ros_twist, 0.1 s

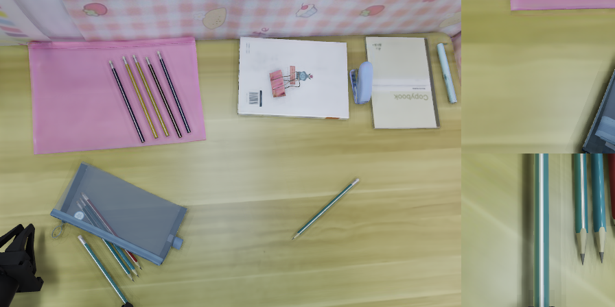R 236 110 28, 57 18 -80, 55 -81 21, 6. L 386 268 69, 76 -1 -65, -2 -100 0, 14. Camera 403 -47 624, 17 -7 -98, -6 -100 6

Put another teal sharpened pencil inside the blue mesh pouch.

right_twist: {linear: {x: 0.086, y: 0.042, z: -0.016}, angular: {x: 0.00, y: 0.00, z: 0.00}}
right_gripper: {position: 0.001}
left_twist: {linear: {x: 0.000, y: 0.000, z: 0.000}, angular: {x: 0.00, y: 0.00, z: 0.00}}
left_gripper: {position: 0.014}
